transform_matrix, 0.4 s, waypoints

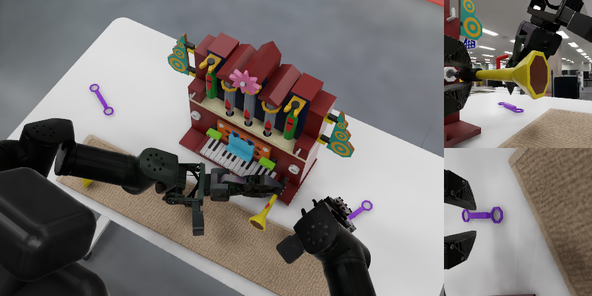R 542 -352 58, 51 -14 -85, 40 91 9, 32. L 514 -184 99, 48 -88 0, 0 0 -100, 18. Camera 5 -327 1204, 42 25 -87, 51 -86 0
right matrix: -0.762 0.403 0.507 0.542 0.387 0.911 -0.142 -0.352 -0.519 0.088 -0.850 0.058; gripper: 0.032
left matrix: -0.879 0.001 0.477 0.514 -0.477 -0.002 -0.879 -0.184 0.000 -1.000 0.002 0.099; gripper: 0.018

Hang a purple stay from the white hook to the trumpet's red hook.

right matrix: -0.786 0.412 0.461 0.562 0.353 0.911 -0.212 -0.368 -0.507 -0.004 -0.862 0.050; gripper: 0.031
left matrix: -0.879 -0.001 0.476 0.513 -0.476 -0.003 -0.879 -0.184 0.002 -1.000 0.002 0.099; gripper: 0.005
